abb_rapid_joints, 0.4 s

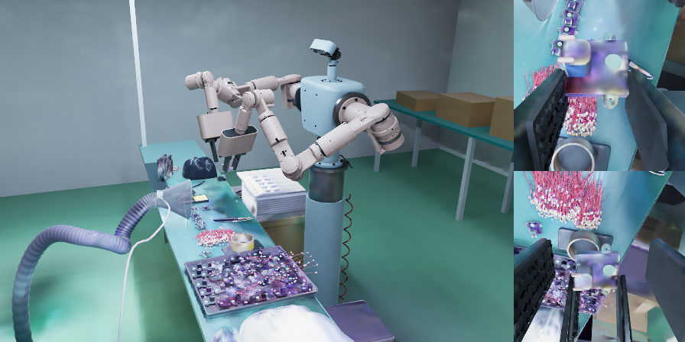R joints -7 100 54 -43 57 110 118, 477 -12 311, -8 30 -95, -96 -28 -1, 55. L joints -146 -101 137 -96 -47 110 -2, 463 44 286, 12 -40 -91, -96 -29 1, 34. Camera 938 1679 891, -32 -88 -34, -94 34 0
T_ROB_R: MoveAbsJ [-7.3,100.5,53.9,-43.2,57.3,110.1,117.8], vmax, fine, tool0;
T_ROB_R: g_MoveTo 55.2;
T_ROB_L: MoveAbsJ [-146.0,-101.2,137.0,-96.0,-47.3,109.6,-1.9], vmax, fine, tool0;
T_ROB_L: g_MoveTo 33.9;

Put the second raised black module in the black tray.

T_ROB_R: MoveAbsJ [-7.3,100.5,53.9,-43.2,57.4,110.1,117.9], vmax, fine, tool0;
T_ROB_R: g_MoveTo 55.8;
T_ROB_L: MoveAbsJ [-144.3,-96.5,136.3,-93.0,-47.7,107.3,7.8], vmax, fine, tool0;
T_ROB_L: g_MoveTo 0.0;
